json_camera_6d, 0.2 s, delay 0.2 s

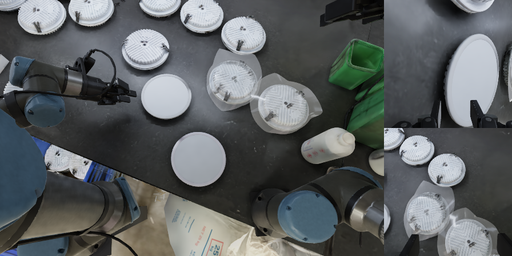R 303 -217 426, -11 -19 98, 99 -9 9, 87. L -219 -111 749, 66 7 75, 71 -39 -59, 38. Camera 757, 4 -32 -95
{"right": {"position": [0.303, -0.217, 0.426], "rotation": [-0.075, -0.978, -0.195, 0.992, -0.094, 0.090], "gripper": 0.087}, "left": {"position": [-0.219, -0.111, 0.749], "rotation": [-0.253, -0.918, 0.306, 0.708, -0.391, -0.587], "gripper": 0.038}}

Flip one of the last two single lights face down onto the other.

{"right": {"position": [0.303, -0.217, 0.426], "rotation": [-0.075, -0.978, -0.195, 0.992, -0.094, 0.090], "gripper": 0.088}, "left": {"position": [-0.203, -0.111, 0.768], "rotation": [-0.256, -0.918, 0.301, 0.708, -0.391, -0.589], "gripper": 0.038}}
